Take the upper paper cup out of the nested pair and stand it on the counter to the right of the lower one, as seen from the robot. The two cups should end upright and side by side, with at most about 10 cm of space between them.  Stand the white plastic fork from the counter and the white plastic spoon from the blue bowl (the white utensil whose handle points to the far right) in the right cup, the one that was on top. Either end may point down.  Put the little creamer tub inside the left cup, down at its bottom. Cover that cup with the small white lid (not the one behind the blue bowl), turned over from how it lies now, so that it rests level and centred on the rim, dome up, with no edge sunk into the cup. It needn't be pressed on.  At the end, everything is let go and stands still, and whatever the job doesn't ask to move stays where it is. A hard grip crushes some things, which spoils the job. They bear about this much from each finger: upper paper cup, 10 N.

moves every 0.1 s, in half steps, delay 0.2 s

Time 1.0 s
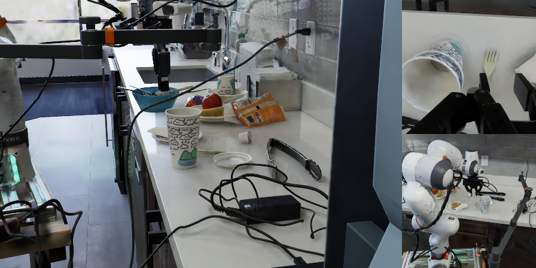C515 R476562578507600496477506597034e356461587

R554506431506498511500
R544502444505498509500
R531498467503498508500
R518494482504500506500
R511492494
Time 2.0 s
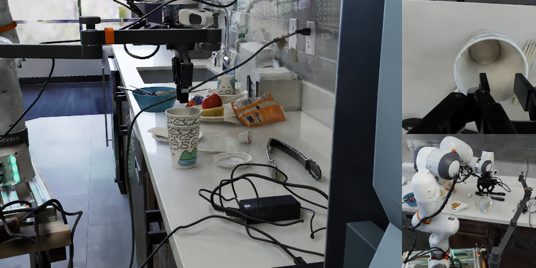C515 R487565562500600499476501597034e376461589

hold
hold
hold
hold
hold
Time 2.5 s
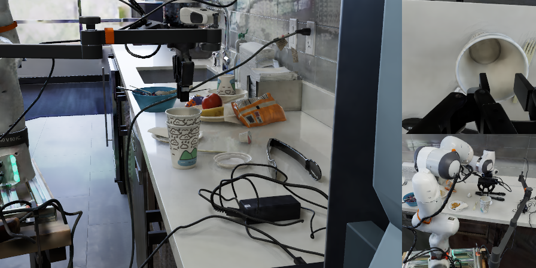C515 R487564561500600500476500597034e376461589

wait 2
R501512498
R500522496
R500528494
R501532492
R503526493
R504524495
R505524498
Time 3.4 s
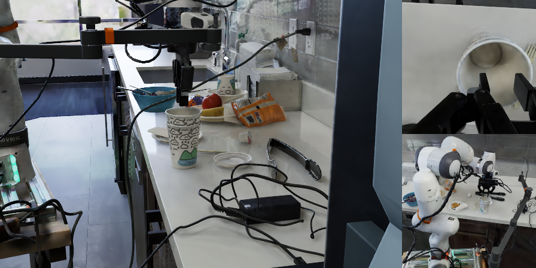C515 R487567560498600501476499597034e378461589

R504526500
R502528501
R502526501
R502520501
R503514499
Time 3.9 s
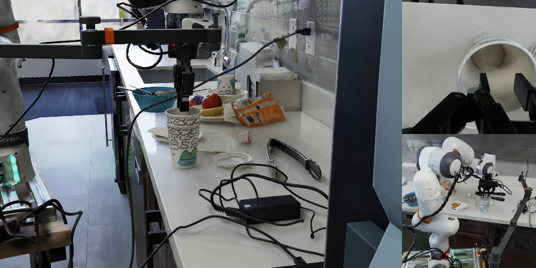C515 R487570560497600501476499597034e380462589

R503510499498500495500
R503508499499500493500
R503508499499500493500
R500508500
R497506501
R496502500
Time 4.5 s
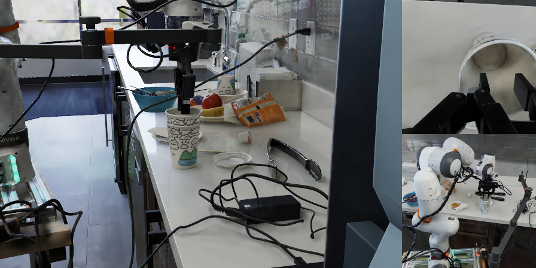C515 R488571560499600500476500597034e381462589

R496498500
R496494500
R497494501
R497494501
hold
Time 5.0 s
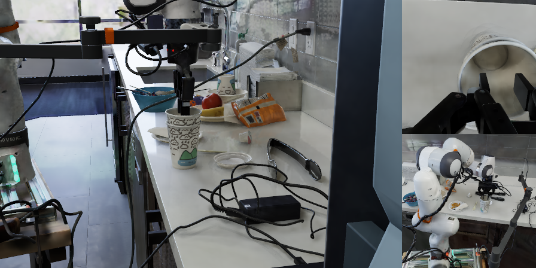C515 R487572560500600500476500597034e380462589

hold
hold
hold
hold
R501508498499498502513
R501516498499498502513
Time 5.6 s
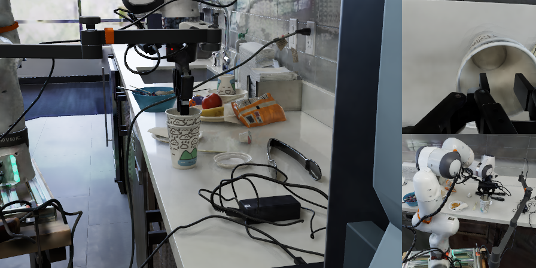C515 R487572560501600500476500597034e379461589

R502514496499498502510
R503518497
R506522496
R506520496
R507524494
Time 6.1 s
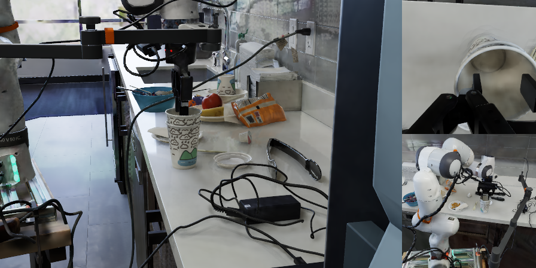C515 R486573561500600501476499597047e379461589

R507526494
R506526496
R506522496
R504518495
R504516495
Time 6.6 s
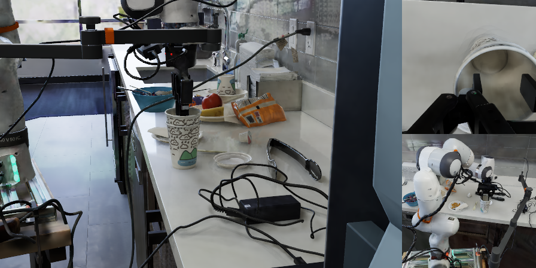C515 R487575560501600500476500597047e380462589

R506516496
R506514496
R505512498
R503510499
R503508499
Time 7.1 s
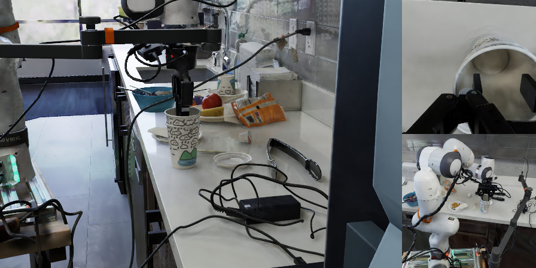C515 R487576560501600500475501597047e381462589

R503508499
R502506501
R502506501
R502466501
R502426501
R502388501
R499356502
R500352483
R504360463
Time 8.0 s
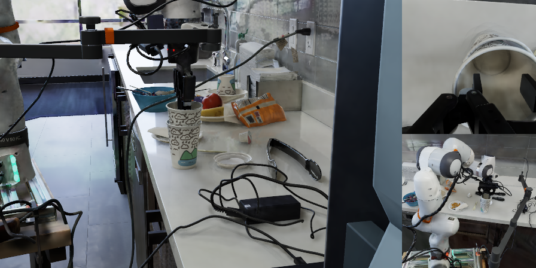C515 R488570560500600500475500597047e380462589

R508402437
R514440417496502505500
R519470406495500507500
R518486428497500507500
R524508436500500506500
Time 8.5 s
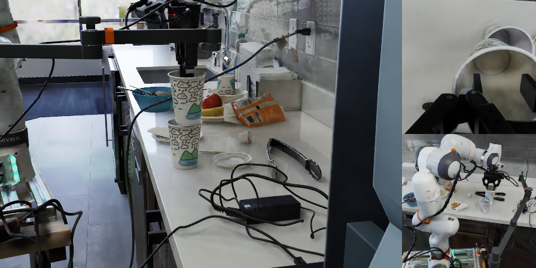C515 R490552551503600501476500597047e377461588

R527526444
R527534444
R525552459
R522564477
R518574492
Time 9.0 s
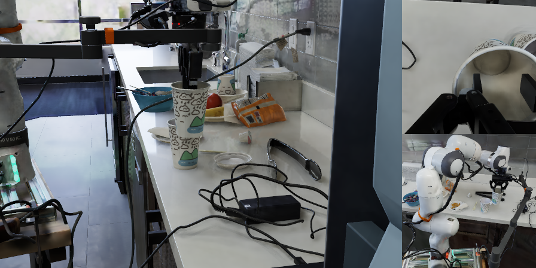C515 R492558537499600500476500597047e386463587

R514558503
R509554506
R508544507
R505538509
R505532509
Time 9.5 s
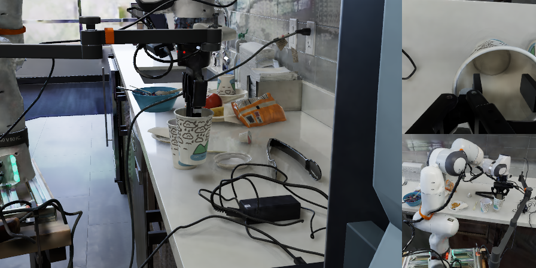C515 R494572534498600499476501597047e395466588

R507526509
R507520509
R507512509
R509510510
R508508512
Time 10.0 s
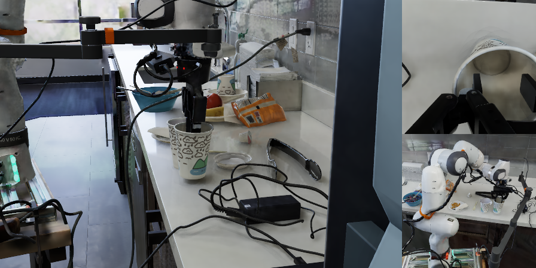C515 R494580534498600499476501597047e398467588

R508508512
R508508512
R508502512
R508498512
R508498512
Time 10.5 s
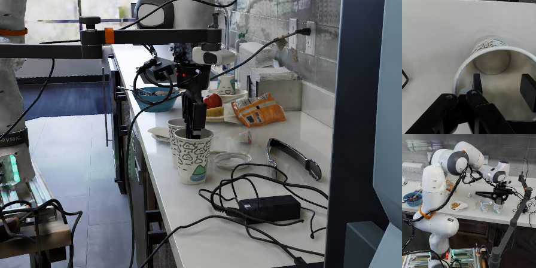C515 R493583534498600499476501597047e399468588

R508498512
R506498511
R504498510
R501498509
R501498509
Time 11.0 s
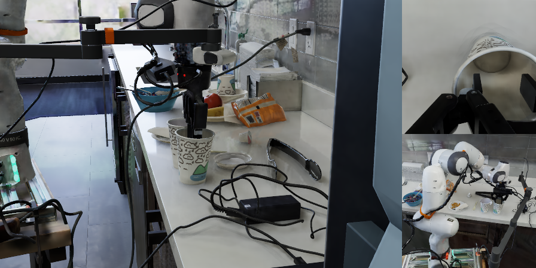C515 R494583534499600499476501597047e399468588

R499498508
R500498506
R498498506
R498498504
R497498503
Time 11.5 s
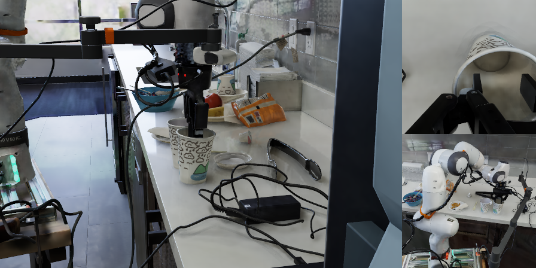C515 R495583535500600500476500597047e399468588

R497498501
R496498500
R496498500
R496498500
hold
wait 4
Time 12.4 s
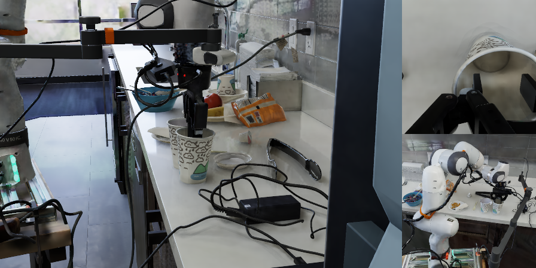C515 R494583536500600500476500597047e399468588

R501498498499500502490
R501498498499500502490
R501498498499500502492
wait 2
R500500500
hold
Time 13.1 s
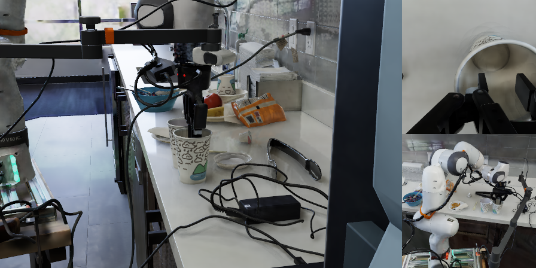C515 R494583536500600500476499597037e399468588

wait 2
R503468499
R503438499
R508404512498512499500
R511382526499526497500
R520410551499546497500
R528448570498560499500
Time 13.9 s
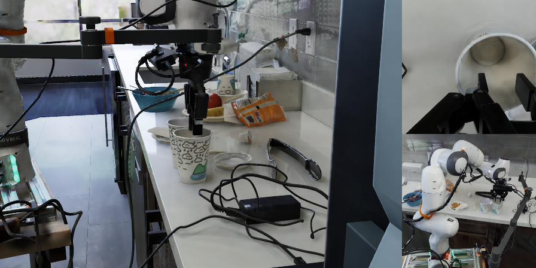C515 R495575537499600501478499598037e397467588

R532488580497570501500
R536510581497574503500
R539518580497576503500
R541518575497576503500
R544518572497578503500
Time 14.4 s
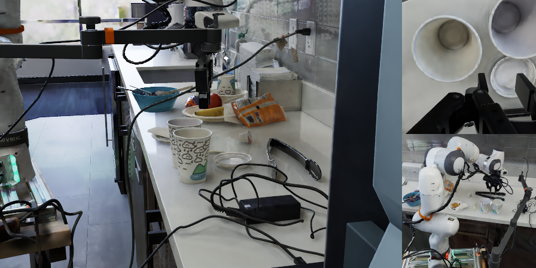C515 R501565551501600502517498599037e392465590

R547518571495578502500
R551518572496578500500
R552520575496578500500
R555522576496578500500
R557526577496578498500
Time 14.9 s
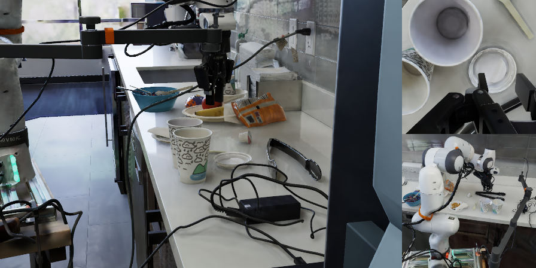C515 R507567567500600502561499579037e395466593

R561534583496580498500
R564542588498580499500
R568554594499578497500
R572566600499578497500
R572578598499574497500
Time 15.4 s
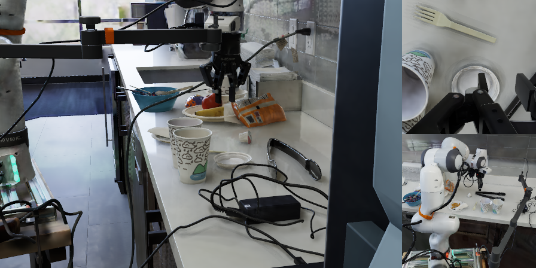C515 R514570584499600500591501541037e401469599

R571584598499568497500
R567580585500558496500
R561574572500550496500
R553560556500542496500
R547548545502534496500
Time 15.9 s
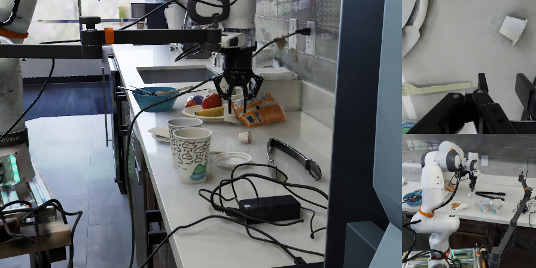C515 R523582603498600499600502500037e410475606

R536532528502524496500
R529520514502514496500
R521514506502508496500
R517510505502506496500
R516510504503506497500
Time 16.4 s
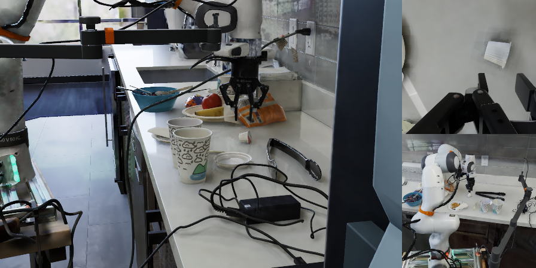C515 R527588609498600498599501485037e416480611

R514512503503506497500
R513512501
R512510498
R508506497
R503502497
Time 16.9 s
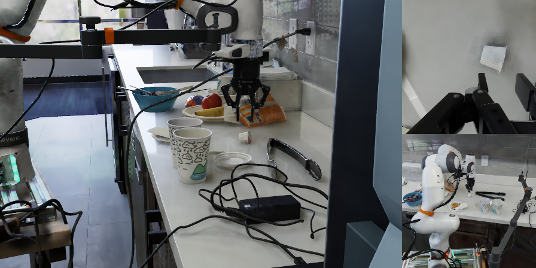C515 R529589610499600500599501483037e416480611

hold
hold
hold
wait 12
R496510509500512500510
R494522519500526500510
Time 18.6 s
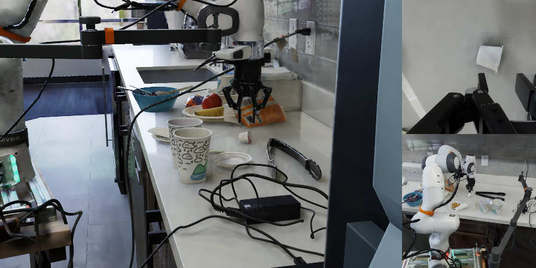C515 R530590609500600500598500482037e417481611

R493532523500530500508
R495540522498526499500
R498542516498522499500
R501536509498516499500
R503532503498510499500
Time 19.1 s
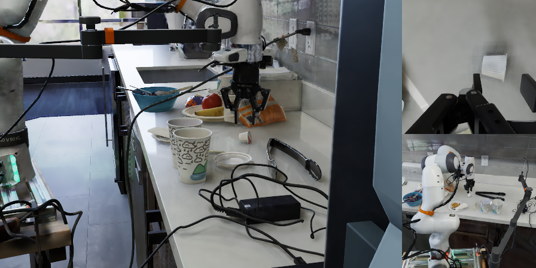C515 R528593612500600501595501470047e417481612

R504530502498506499500
R504530500
R504530502
R504530502
R504524502
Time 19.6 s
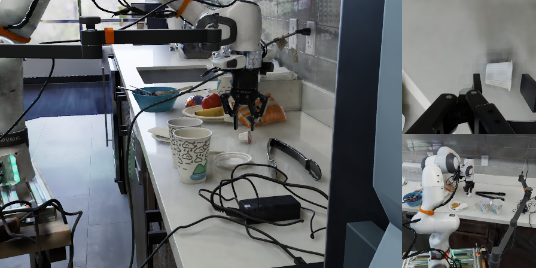C515 R528597613500600501594501465047e418483613

R504518502
R503514503
R503510503
R501510503
R501508503
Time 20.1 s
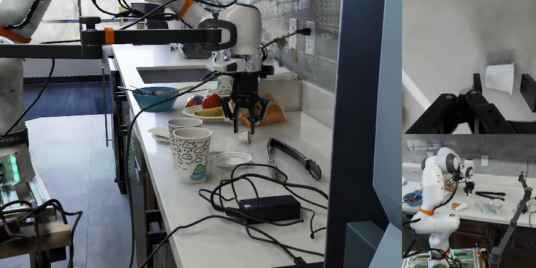C515 R528599613500600500594500465047e419484614

R500504500
hold
hold
hold
hold
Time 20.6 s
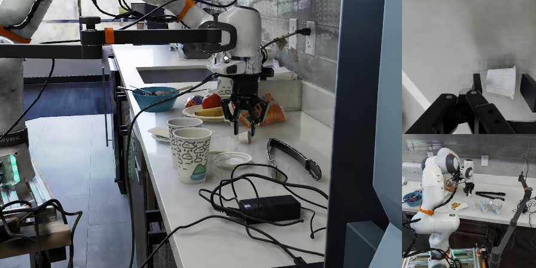C515 R528600614500600500593500464047e419484614

R501498498500500500460
R500498500500500500460
R500498500500500500460
R500498500500500500466
R500498500500500500473
R499498502500500500473
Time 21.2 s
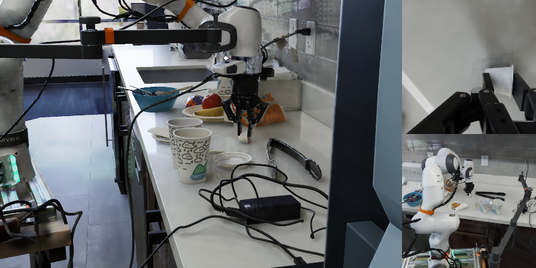C515 R529600613500600500593500464027e419484614

R499498502500500500473
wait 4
R498468499
R498438499
R475404471500488500490
R448380442499476502490
R417376406498460504490
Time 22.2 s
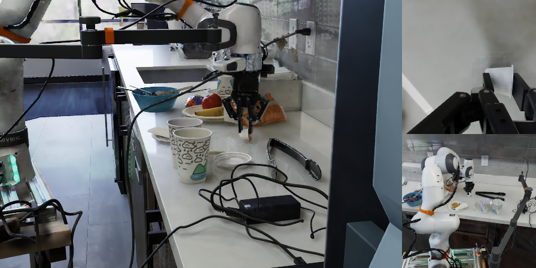C515 R529597613501600500593499464027e418482613

R392384383498452506490
R377396372500446506490
R369404371500444504490
R367420371500444504490
R364436372498446504490
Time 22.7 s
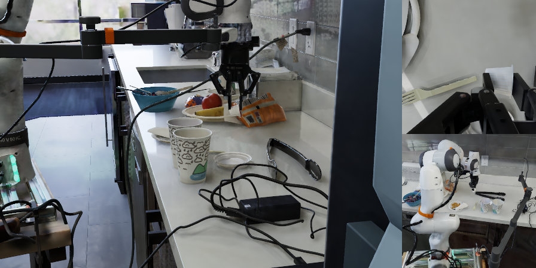C515 R519576595502600500599498485027e404471604

R370460378498452504490
R378482386498456504490
R395496403497464503490
R411502416497468501490
R433502436496474500490
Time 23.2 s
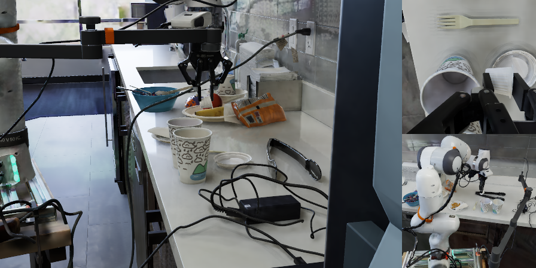C515 R499567571501600501599499512027e386463592

R448502447496478498490
R469500464494484498490
R482498475494488498490
R492496484494490498490
R494494487494492498490
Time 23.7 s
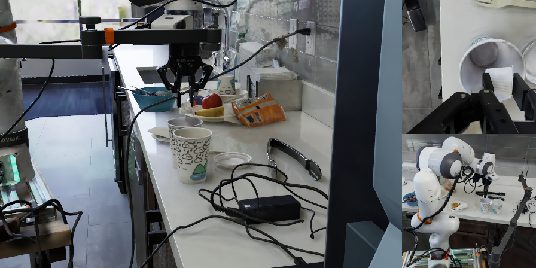C515 R488568562499600502598500522027e378461588

R497494486494492498490
R497494486494492500490
R496494488494494500490
R497496492
R499498497
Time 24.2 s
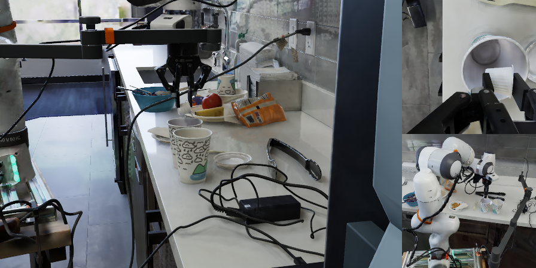C515 R487567560500600501597500525027e377461588

hold
hold
hold
hold
hold
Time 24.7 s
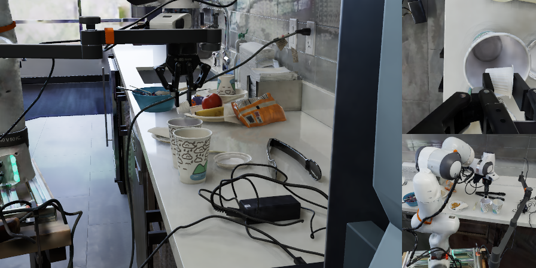C515 R487567560500600499596500526027e377461587

hold
R502530501
R506556502
R506562502
R506566502
R507560503
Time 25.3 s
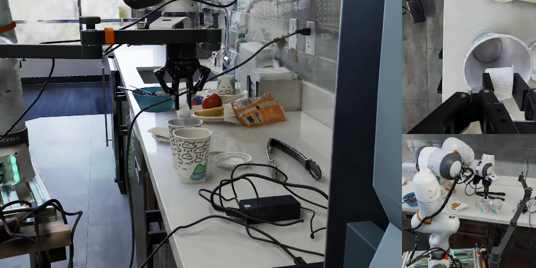C515 R487570560501600499596500526027e377461588

R509554504
R509546504
R509536504
R509530504
R509526504504502500490
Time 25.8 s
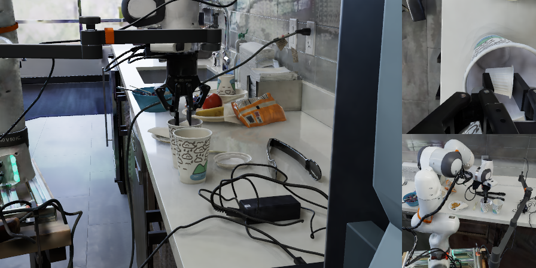C515 R487580560500600497596501527027e382462589

R507524503505502498490
R507526503504502500490
R507526503506502500490
R507522503
R508516501
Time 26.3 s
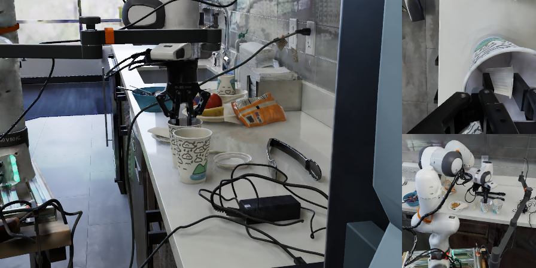C515 R487584560500600498596501527027e385463590

R508510501
R509508504
R509506504
R509506504
R508504501
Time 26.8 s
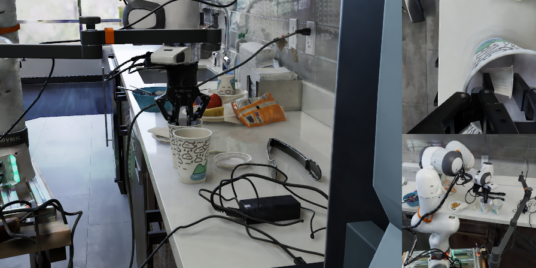C515 R487586560500600498596501527027e386463590

R507502499
R507500499
R505498498
R503498497
hold
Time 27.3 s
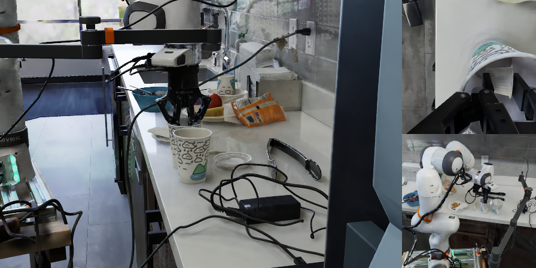C515 R488587561500600500596500526027e387463591

hold
hold
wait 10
R499498502500500500514
R499498502500500500507
R499498502500500500507
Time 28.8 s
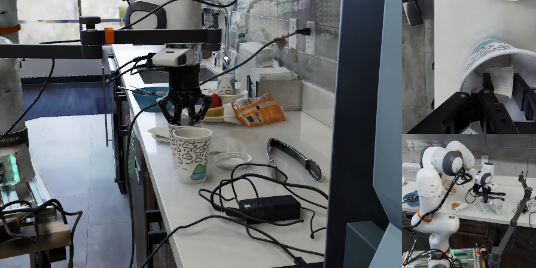C515 R488586560500600500597500526027e388463591

hold
hold
hold
hold
hold
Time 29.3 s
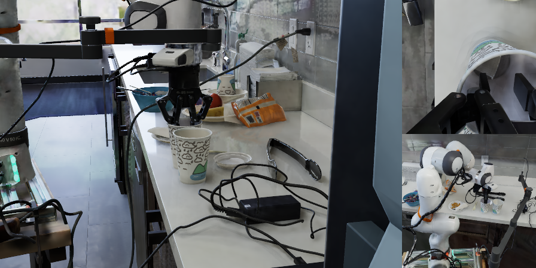C515 R488587560500600500597500526034e388463591

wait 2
R499466502
R499434502
R515410500494498498500
R531398498489496495500
R573460501477492493500
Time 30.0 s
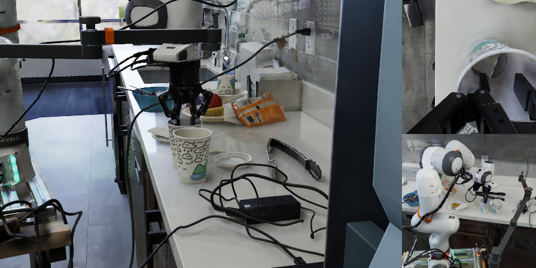C515 R488582561500600501596500527034e387463591

R613526505470488490500
R635574507466488493500
R652600503466488493500
R646596497469490496500
R633584491476494497500
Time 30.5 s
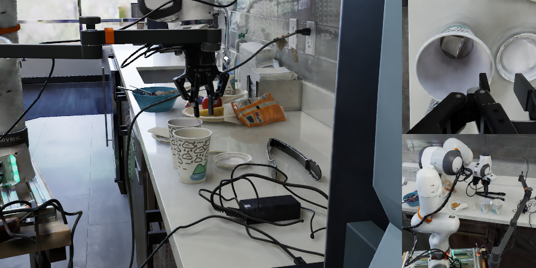C515 R502575563506599491594497534034e390464593

R605578486481496499500
R591558487486498497500
R567536490491500496500
R545522495496502494500
R528516494
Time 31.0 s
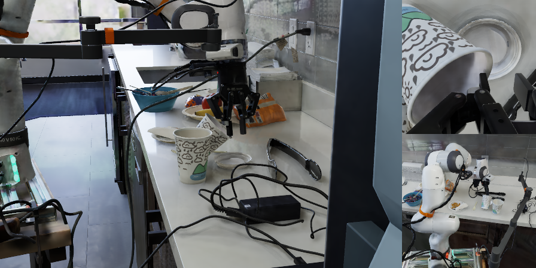C515 R521587563507597479592502539034e409473600

R519514497
R516514498
R514516497
R512516498
R509514499
